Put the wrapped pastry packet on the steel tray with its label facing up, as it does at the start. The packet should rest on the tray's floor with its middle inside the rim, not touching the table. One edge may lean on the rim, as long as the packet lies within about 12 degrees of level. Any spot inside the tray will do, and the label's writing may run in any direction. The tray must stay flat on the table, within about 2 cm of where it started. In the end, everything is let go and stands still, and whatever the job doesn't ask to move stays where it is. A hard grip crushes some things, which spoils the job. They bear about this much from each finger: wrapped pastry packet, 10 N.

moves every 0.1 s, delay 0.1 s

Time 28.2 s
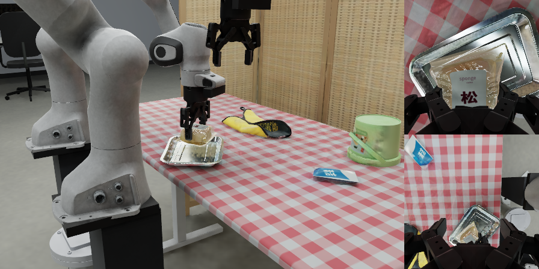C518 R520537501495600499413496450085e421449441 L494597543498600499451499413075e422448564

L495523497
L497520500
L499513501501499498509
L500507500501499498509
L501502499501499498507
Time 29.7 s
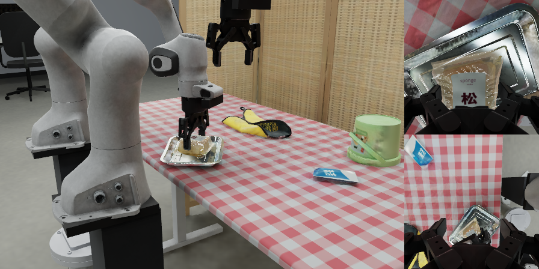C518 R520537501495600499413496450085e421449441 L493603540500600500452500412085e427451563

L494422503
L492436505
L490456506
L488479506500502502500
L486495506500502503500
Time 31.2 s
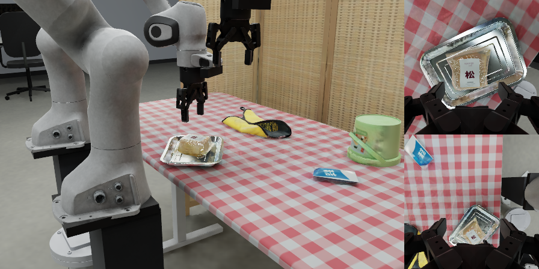C518 R520537501495600499413496450085e421449441 L492582541499600500452500412085e407443562

hold
hold
hold
hold
hold
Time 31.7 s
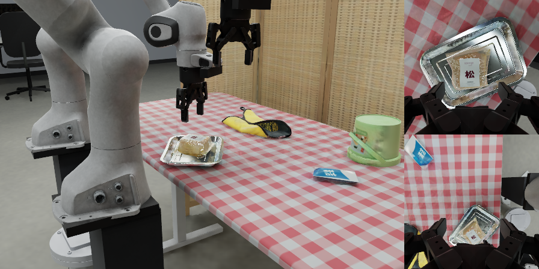C518 R520537501495600499413496450085e421449441 L492582541499600500452500412085e407443562

hold
hold
hold
hold
hold
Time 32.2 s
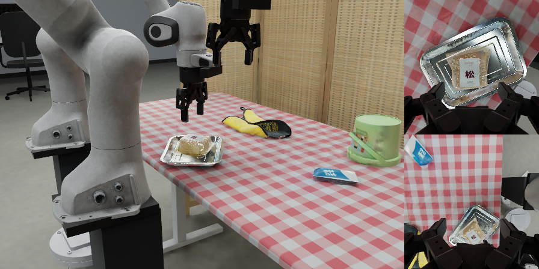C518 R520537501495600499413496450085e421449441 L492582541499600500452500412085e407443562

hold
hold
hold
hold
hold
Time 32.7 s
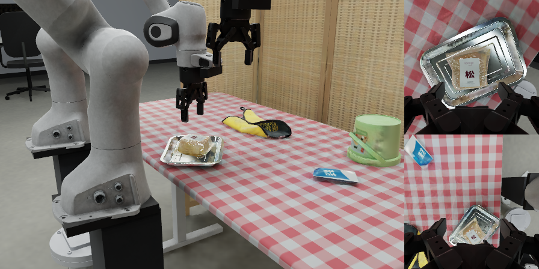C518 R520537501495600499413496450085e421449441 L492582541499600500452500412085e407443562

done
